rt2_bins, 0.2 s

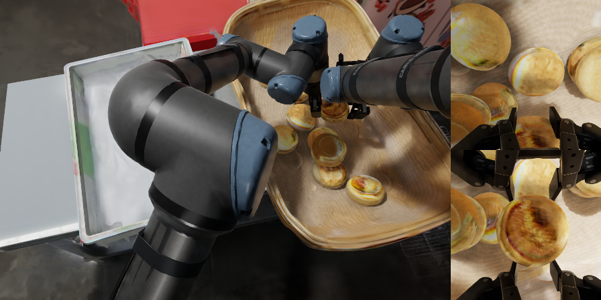R 602 -390 98, 2 2 -100, 99 -12 2, 48. L 613 -290 94, -2 -29 -96, 99 -12 2, 49. Camera 72 -11 894, 45 0 -89, -2 -100 -1

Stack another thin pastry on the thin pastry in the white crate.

0 125 135 134 128 128 128 116 126 135 134 128 128 128 114
